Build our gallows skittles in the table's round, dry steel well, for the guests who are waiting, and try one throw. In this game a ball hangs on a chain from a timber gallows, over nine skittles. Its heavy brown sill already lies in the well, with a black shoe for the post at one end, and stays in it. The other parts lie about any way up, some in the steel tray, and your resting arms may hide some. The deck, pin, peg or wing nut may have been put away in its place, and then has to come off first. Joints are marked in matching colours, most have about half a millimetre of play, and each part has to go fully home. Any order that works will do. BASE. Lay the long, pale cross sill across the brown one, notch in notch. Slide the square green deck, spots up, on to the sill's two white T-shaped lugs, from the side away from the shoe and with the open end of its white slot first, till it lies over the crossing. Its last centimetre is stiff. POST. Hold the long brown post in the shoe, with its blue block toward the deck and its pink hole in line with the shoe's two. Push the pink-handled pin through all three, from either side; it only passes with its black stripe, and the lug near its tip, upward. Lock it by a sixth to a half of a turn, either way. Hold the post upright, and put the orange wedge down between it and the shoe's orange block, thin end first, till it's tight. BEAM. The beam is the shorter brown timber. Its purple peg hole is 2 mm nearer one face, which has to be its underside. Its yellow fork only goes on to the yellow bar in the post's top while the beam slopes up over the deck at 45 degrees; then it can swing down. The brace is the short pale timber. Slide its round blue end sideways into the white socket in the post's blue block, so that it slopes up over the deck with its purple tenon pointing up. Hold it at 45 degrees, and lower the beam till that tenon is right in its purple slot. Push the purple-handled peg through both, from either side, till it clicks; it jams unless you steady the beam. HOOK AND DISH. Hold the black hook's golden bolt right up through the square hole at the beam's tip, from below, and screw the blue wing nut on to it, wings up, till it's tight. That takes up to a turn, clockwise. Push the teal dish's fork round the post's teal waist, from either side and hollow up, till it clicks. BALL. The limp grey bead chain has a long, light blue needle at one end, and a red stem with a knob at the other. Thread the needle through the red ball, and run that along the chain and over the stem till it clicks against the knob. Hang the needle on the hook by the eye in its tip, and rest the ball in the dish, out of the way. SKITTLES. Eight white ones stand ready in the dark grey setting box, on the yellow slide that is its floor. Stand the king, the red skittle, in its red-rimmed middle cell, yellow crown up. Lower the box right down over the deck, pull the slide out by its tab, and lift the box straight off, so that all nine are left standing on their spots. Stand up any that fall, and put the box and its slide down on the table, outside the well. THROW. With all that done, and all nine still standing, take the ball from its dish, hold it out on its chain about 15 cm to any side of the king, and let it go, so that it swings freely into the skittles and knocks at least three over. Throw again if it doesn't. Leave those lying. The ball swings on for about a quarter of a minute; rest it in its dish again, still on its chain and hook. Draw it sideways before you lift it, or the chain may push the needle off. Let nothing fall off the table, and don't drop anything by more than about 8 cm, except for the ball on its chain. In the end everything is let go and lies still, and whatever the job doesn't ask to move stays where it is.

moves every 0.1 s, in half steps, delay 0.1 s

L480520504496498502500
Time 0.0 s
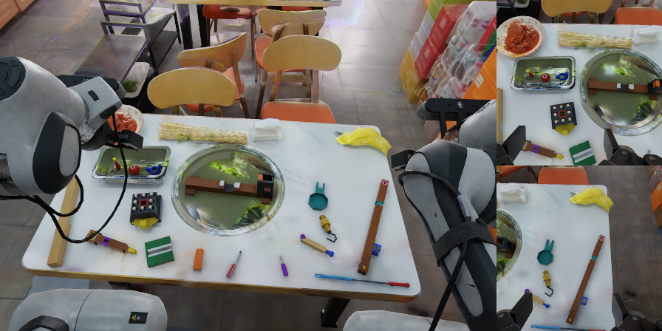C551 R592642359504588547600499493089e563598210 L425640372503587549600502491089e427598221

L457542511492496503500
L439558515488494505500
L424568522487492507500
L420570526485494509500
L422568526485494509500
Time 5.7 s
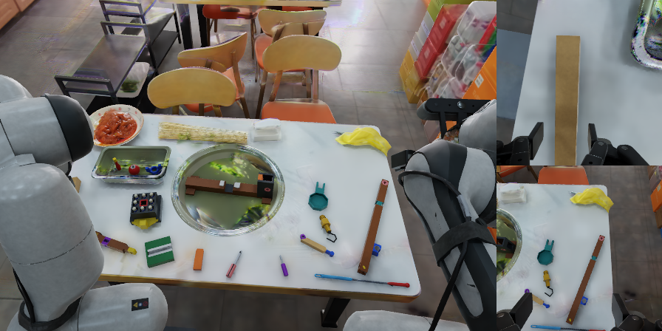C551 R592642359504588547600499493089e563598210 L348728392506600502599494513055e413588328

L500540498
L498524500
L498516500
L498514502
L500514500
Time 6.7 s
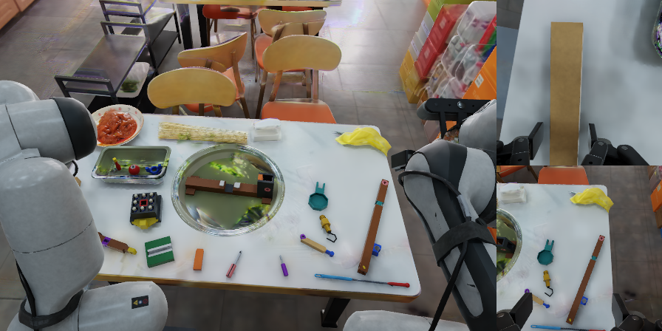C551 R592642359504588547600499493089e563598210 L348737391506600501599494513055e411592332

hold
hold
hold
L500500498500500500460
L500500498500500500460
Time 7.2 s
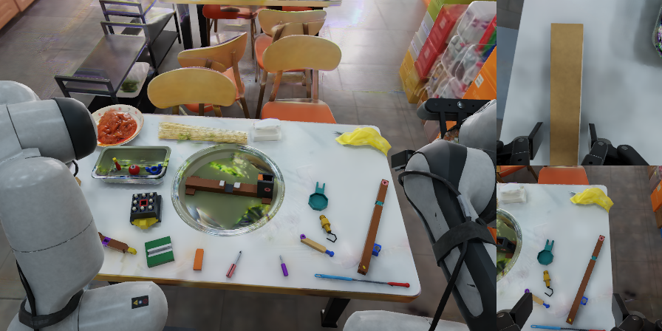C551 R592642359504588547600499493089e563598210 L348737392506600501599494513046e411592333

L500500498500500500460
L500500500500500500461
L502500498500500500469
L502500500500500500468
L502500498500500500468
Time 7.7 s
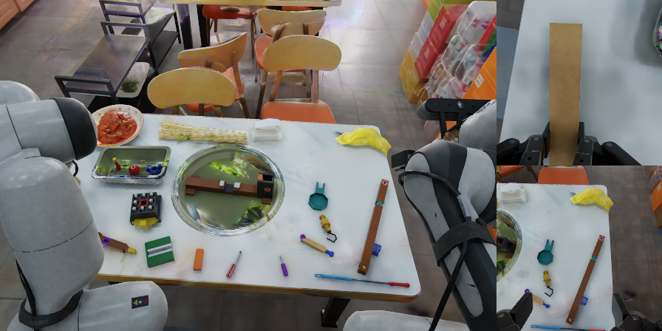C551 R592642359504588547600499493089e563598210 L348737392506600501599494513031e411591332

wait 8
L502490498
L502480498
L502462498
L502446498
L502424498
L502408494
L540394499496500500490
L576386506496502502490
L611386515
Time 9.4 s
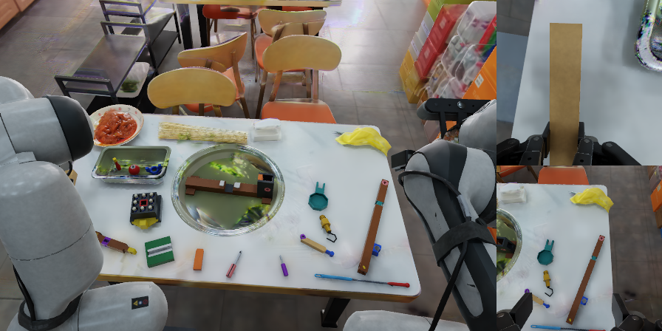C551 R592642359504588547600499493089e563598210 L349725394505600502599495511031e414587326

L631390516496502502490
L635396513496502502490
L630400508496504502490
L612414505
L598424502498502504490
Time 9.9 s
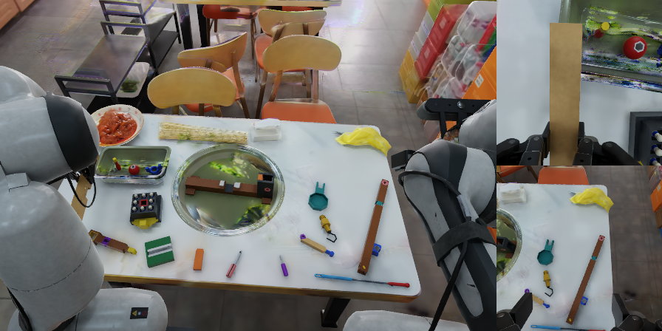C551 R592642359504588547600499493089e563598210 L374709402505600502600495506031e421579315

L588434501
L559452495
L560456497496500504490
L564456501
L576452506496500504490
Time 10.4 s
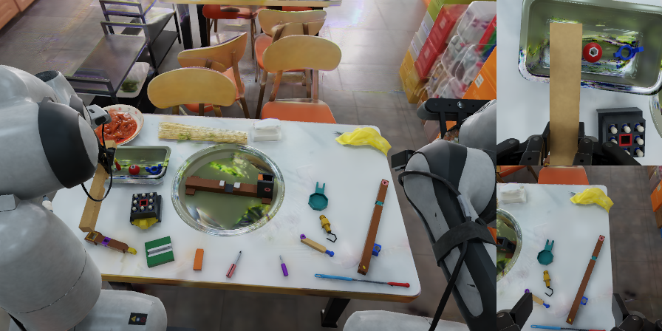C551 R592642359504588547600499493089e563598210 L387702404504600502600496503031e425575308

L587452511496500504490
L589452513498502506490
L587454513498502506490
L558462507498500506490
L556466506496498506490
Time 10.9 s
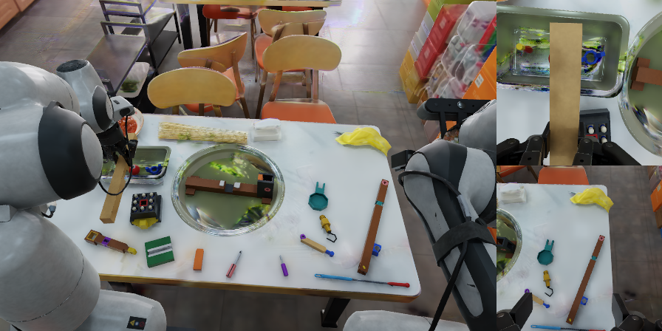C551 R592642359504588547600499493089e563598210 L405698409504600502600496499031e427575305

L558470509496498506490
L571470514495500508490
L553472512495498508490
L557476515497498508490
L559482517497498508490
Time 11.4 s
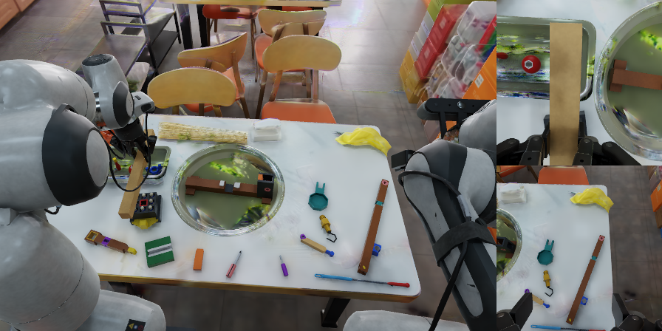C551 R592642359504588547600499493089e563598210 L418696411504600501600496496031e430574305

L569486521497500508490
L551486518497498508490
L552496522495498508490
L554504526495498510490
L566512531495500510490
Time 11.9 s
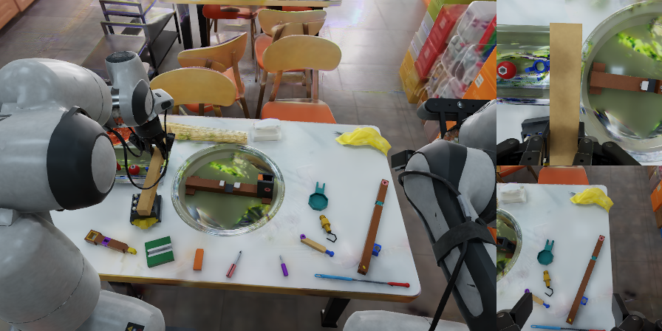C551 R592642359504588547600499493089e563598210 L431696413504600502600496493031e432575306

L550508528495498510490
L554514530497498510490
L556518532497498510490
L563524535499500510490
L546516532499498508490
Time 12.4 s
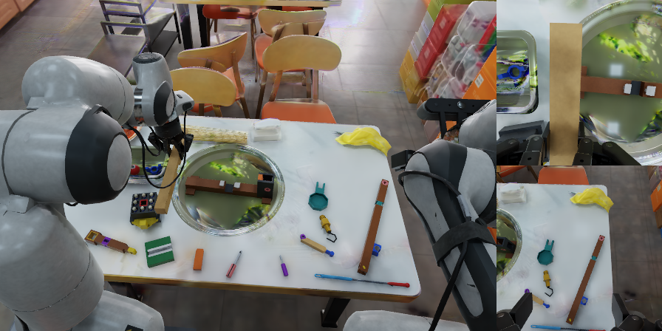C551 R592642359504588547600499493089e563598210 L444700416502600500600498490031e436577311

L549522534499498508490
L553526536499498508490
L565532539501498508490
L549524534501496508490
L553530534501496508490
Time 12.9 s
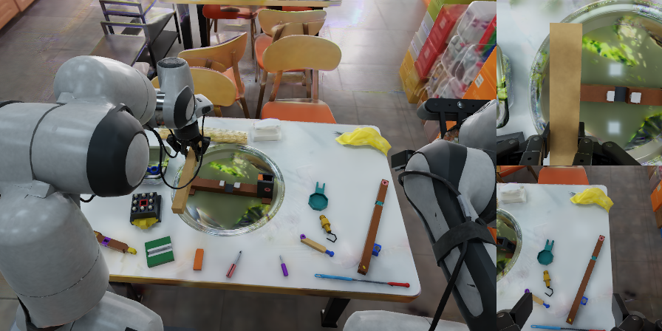C551 R592642359504588547600499493089e563598210 L456706419501600500599499488031e440580317

L555534534499498508490
L563540537501498508490
L548530532502498506490
L549536534502498506490
L551540534501498508490
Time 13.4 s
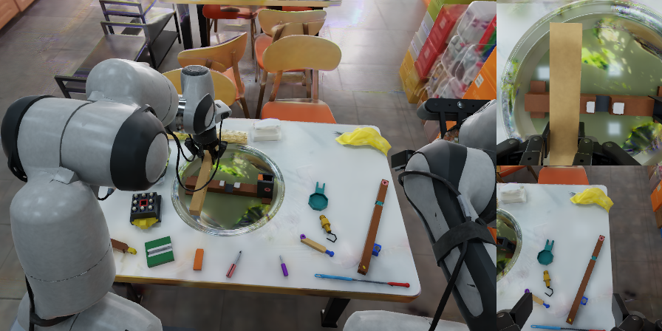C551 R592642359504588547600499493089e563598210 L467714422501600499599499485031e445584324

L561544535501496508490
L548534532501496508490
L548538532501498508490
L542538531501498508490
L540538531502498506490
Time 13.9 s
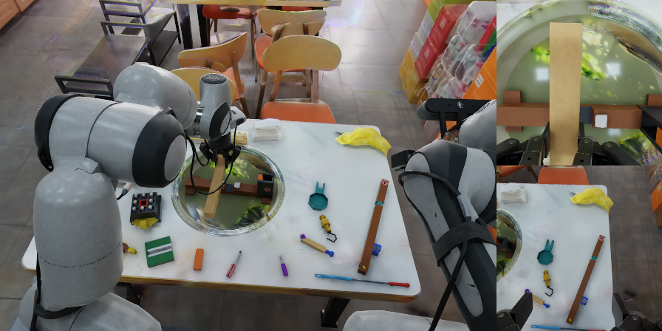C551 R592642359504588547600499493089e563598210 L478722424500600499599500484031e450589330

L536536531502496506490
L524524528502496506490
L514522525502496506490
L506520521502494506490
L503518518502494506490
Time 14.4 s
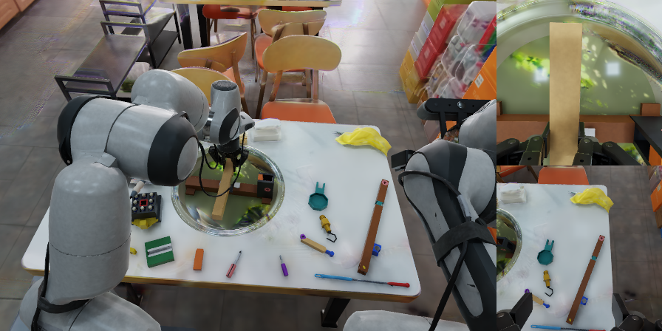C551 R592642359504588547600499493089e563598210 L483728426500600499598500482031e453594334

L503518516502494506490
L503516516504494506490
L503516516504494506490
L503516516504494506490
L503512514502496506490
